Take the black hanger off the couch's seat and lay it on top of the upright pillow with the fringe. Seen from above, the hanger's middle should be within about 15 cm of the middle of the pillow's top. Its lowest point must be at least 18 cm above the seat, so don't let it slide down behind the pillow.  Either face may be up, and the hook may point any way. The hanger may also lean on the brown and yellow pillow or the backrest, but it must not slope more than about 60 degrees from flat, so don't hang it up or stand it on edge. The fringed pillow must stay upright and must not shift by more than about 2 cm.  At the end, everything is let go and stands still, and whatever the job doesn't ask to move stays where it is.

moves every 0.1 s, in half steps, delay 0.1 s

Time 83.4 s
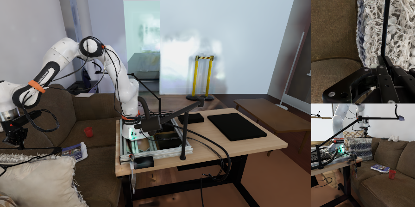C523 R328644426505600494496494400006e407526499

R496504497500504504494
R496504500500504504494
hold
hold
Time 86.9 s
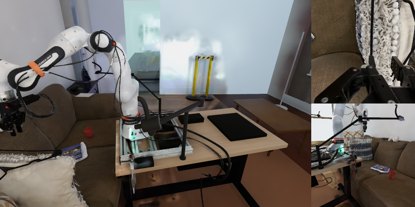C523 R332616426500600494492494401032e423516498

R521490510499494494500
R518502509498494492500
R517504507498494492500
R515500503499494494500
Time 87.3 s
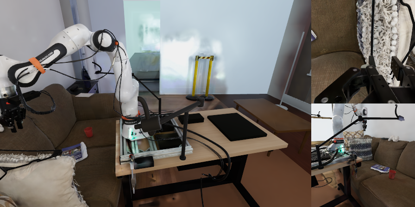C523 R333615426500600494492494400032e426515497

R513498503500496496500
R509498500
R504498500
hold
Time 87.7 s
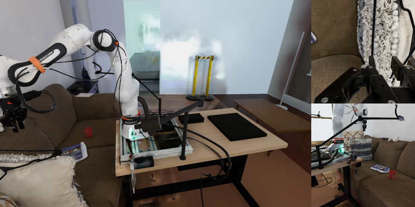C523 R334615427503600494494494400032e426515498

hold
hold
hold
hold
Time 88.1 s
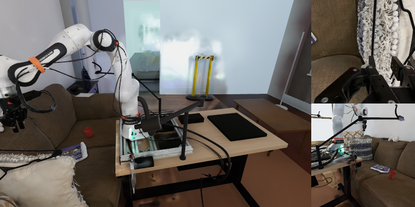C523 R335615427503600494494494400032e426515498

hold
hold
hold
hold
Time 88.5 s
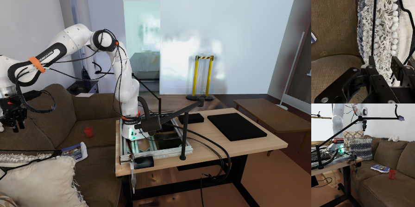C523 R334615427503600494494494400032e426515498

hold
hold
hold
hold
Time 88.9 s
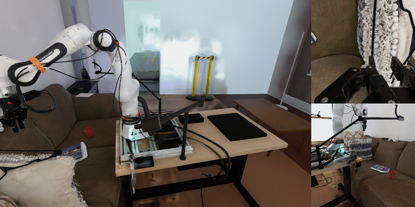C523 R334615427502600494494494400032e426515498

done
